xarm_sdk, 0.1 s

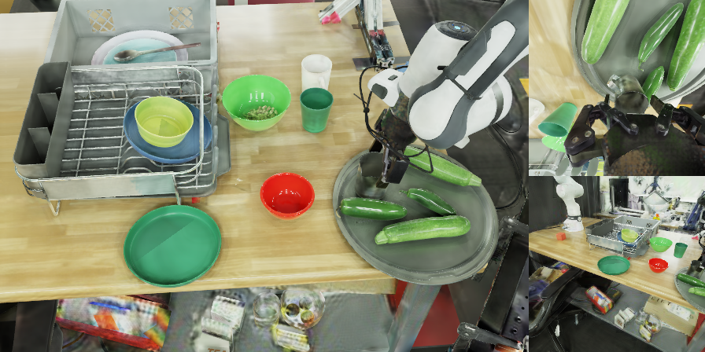R 469 -90 71, 18 11 -98, -53 85 0, 88. Camera 285 673 941, 33 -56 -76, -86 -51 0
arm.set_servo_cartesian([468.7, -90.1, 70.9, -179.9, 11.8, -148.2])
arm.set_gripper_position(850)

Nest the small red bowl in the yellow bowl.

arm.set_servo_cartesian([468.8, -79.7, 110.3, -178.5, 11.4, -147.6])
arm.set_gripper_position(849)
